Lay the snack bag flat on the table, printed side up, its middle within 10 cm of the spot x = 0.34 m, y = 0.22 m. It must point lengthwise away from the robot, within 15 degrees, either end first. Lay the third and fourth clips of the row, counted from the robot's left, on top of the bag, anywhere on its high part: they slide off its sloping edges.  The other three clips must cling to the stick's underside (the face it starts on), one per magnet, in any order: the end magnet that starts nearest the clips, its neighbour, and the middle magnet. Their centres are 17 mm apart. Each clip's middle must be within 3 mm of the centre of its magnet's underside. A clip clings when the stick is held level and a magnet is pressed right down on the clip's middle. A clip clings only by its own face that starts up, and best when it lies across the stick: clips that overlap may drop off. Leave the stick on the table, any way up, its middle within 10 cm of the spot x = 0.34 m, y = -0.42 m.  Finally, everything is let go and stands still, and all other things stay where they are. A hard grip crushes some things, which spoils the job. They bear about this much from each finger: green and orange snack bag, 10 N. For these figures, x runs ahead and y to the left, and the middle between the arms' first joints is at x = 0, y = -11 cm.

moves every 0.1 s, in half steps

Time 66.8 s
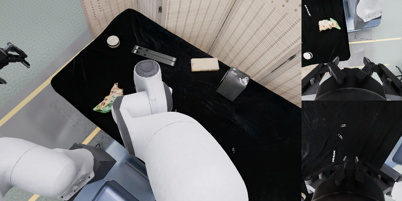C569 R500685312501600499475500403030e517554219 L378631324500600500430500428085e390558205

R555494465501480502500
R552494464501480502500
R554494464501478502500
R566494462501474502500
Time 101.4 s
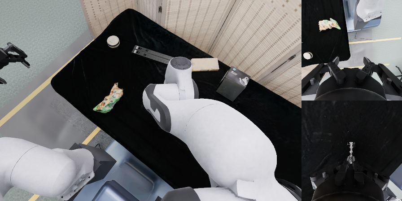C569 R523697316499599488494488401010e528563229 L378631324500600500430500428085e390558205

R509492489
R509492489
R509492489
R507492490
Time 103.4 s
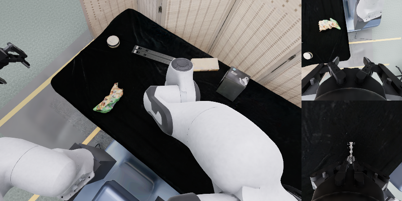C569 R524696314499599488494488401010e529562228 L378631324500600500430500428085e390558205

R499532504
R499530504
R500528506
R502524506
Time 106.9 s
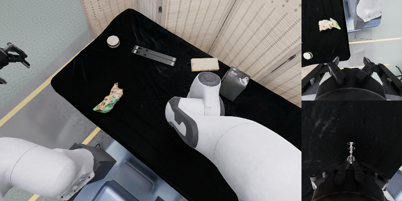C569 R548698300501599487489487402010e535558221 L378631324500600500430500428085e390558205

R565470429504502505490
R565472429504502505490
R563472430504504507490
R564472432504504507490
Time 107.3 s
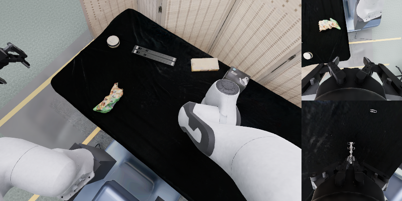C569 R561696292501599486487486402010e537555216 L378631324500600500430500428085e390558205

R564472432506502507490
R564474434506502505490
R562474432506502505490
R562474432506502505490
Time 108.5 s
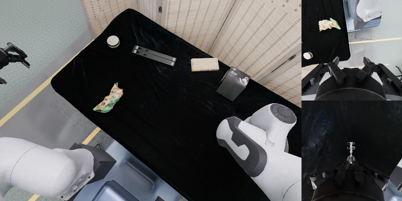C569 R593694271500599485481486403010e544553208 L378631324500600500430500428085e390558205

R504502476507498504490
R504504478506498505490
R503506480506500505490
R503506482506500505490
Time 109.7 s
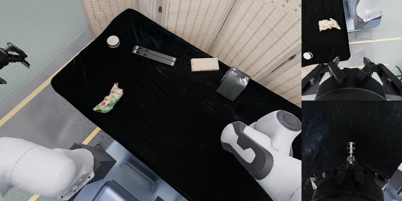C569 R597696268499599486481486403010e546554207 L378631324500600500430500428085e390558205

R490498495506498505490
R492496494
R493494496
R493492498
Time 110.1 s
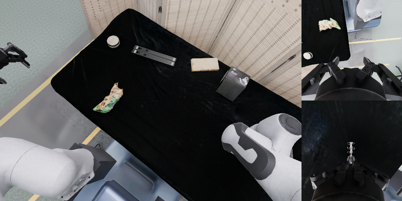C569 R596697267497599488481488403010e546554207 L378631324500600500430500428085e390558205

R492490500
R494490502
R496492501
R499496498
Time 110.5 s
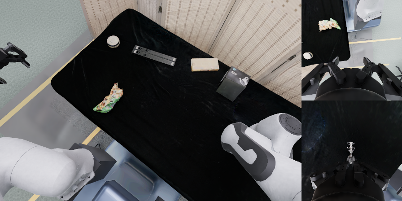C569 R595696267498599489482489402010e545553206 L378631324500600500430500428085e390558205

hold
hold
hold
hold
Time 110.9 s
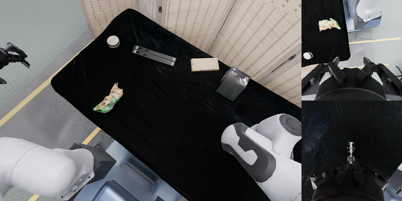C569 R596696267498599489482488402010e545553206 L378631324500600500430500428085e390558205

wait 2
R501512504
R499520504
R499526504
R502532506
R504534507
R504534507
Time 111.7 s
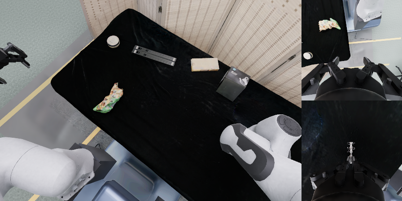C569 R595697266497599488482488402010e546553207 L378631324500600500430500428085e390558205

R507530508
R507528508
R509524508
R508524506
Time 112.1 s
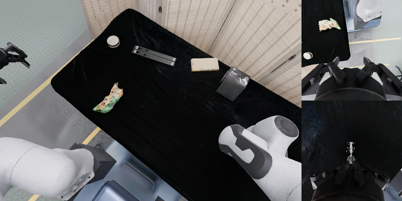C569 R594700266496599488482488402010e547555208 L378631324500600500430500428085e390558205

R508522506
R508520506
R508518506
R508518506
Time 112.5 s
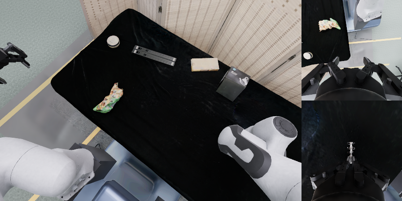C569 R594701266496599489482488402010e548555209 L378631324500600500430500428085e390558205

R508516506
R507514504
R509510504
R509508504
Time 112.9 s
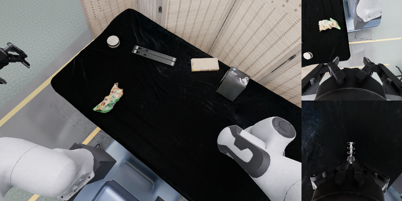C569 R594703266496599489482488402010e548556209 L378631324500600500430500428085e390558205

R509506504
R509504504
R509504502
R507504502
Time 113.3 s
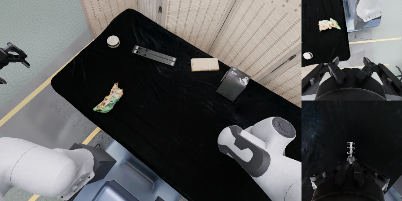C569 R595703267497599489482489402010e549556210 L378631324500600500430500428085e390558205

R502504501
hold
hold
hold
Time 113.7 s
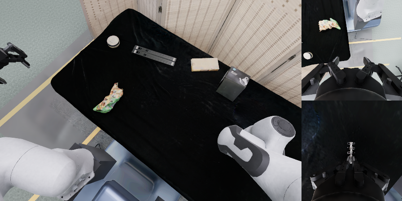C569 R596703267498599489481488402010e548556210 L378631324500600500430500428085e390558205

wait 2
R491476492
R485450485
R468446461
R449444438
R436446423
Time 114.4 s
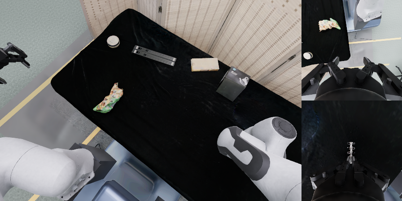C569 R594701264498599488482488402010e546554207 L378631324500600500430500428085e390558205

R426450409
R428454410
R434460417
R448464434
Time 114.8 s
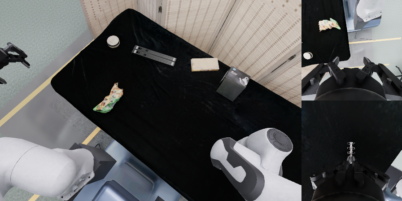C569 R585698254497599486482486403010e540549201 L378631324500600500430500428085e390558205

R457476444
R466484454
R472492460
R475494464
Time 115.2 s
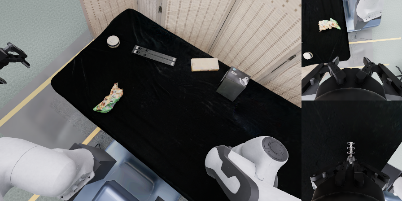C569 R581698249497599487482487403010e537547198 L378631324500600500430500428085e390558205

R480492466
R481490470
R483488471
R483488471
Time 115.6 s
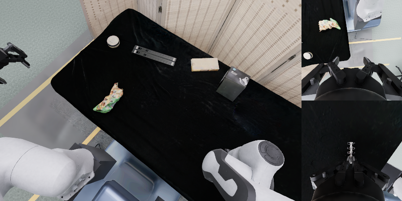C569 R579700247497599487482487403010e537547198 L378631324500600500430500428085e390558205

R486486473
R489484476
R492480479
R494478481
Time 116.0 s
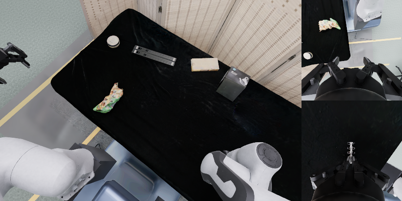C569 R577701245496599487482487403010e537547197 L378631324500600500430500428085e390558205

R495478483
R495478483
R496480487
R497482490
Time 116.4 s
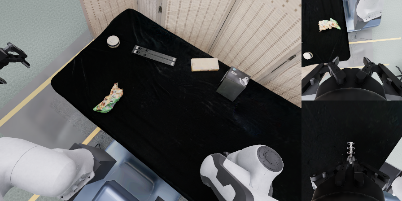C569 R577699243497599488481487403010e535546195 L378631324500600500430500428085e390558205

R499488496
R500496500
R499502504
R499506504
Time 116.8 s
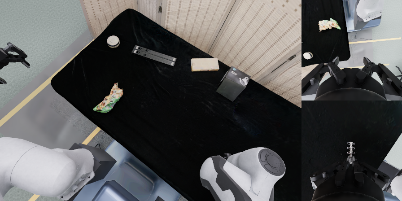C569 R577697243498599489481489403010e533545193 L378631324500600500430500428085e390558205

R499506504
R499506504
R501506504
R501506504
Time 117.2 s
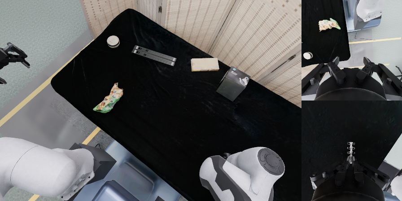C569 R577697243498599489481489402010e533545193 L378631324500600500430500428085e390558205

R503506503
R503506503
R503506503
R504504505
R504502505
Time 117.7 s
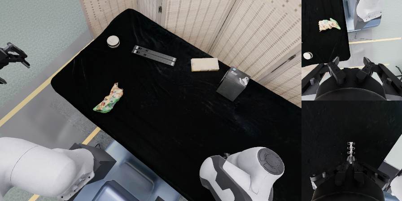C569 R577698243498599488482488402010e534545194 L378631324500600500430500428085e390558205

R504500505
hold
hold
hold
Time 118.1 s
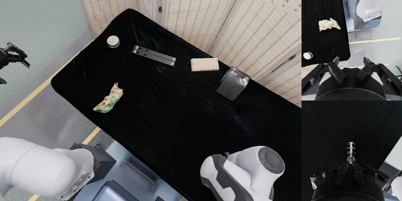C569 R577698243498599488482488402010e535545194 L378631324500600500430500428085e390558205

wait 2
R498510499
R498522499
R498526499
R498530499
R499524498
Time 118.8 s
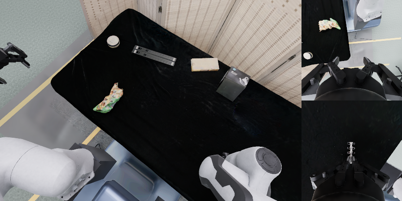C569 R576701243497599489482488402010e536546196 L378631324500600500430500428085e390558205

R501518498
R506512498
R506506500
R508504500499502496530
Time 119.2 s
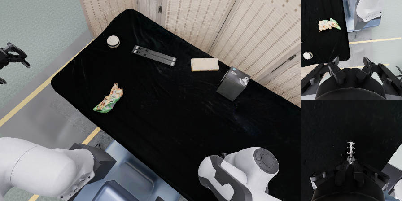C569 R576703243496599489482488402010e538547198 L378631324500600500430500428085e390558205

R508502498499502496530
R506502498499502496530
R506502498499502496519
R505502496499502496506
